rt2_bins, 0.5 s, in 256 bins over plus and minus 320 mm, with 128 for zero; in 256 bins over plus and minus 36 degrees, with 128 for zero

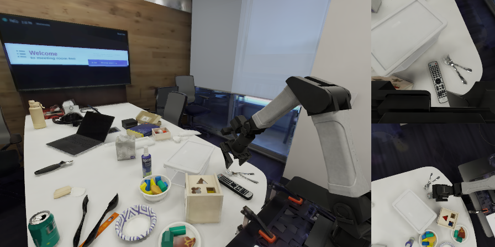R 413 -132 154, 48 -16 -86, -31 -95 1, 73. Camera 45 503 609, 71 -62 -34, -65 -76 3

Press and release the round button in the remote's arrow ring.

0 123 123 113 130 134 120 2
